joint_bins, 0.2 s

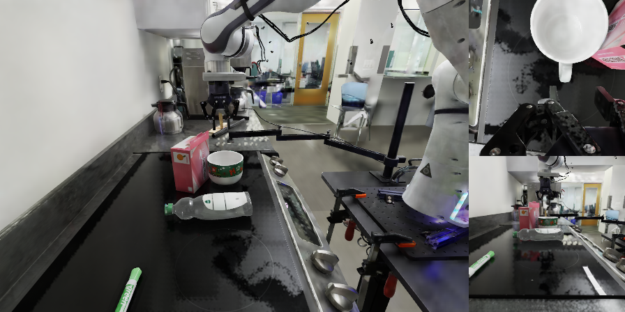R joints -14 34 -19 -89 23 110 40, 590 -285 166, -4 24 -97, 99 15 -1, 48. Camera 573 511 403, -3 -91 -40, -100 4 0

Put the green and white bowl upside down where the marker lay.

127 130 128 128 129 129 126 141
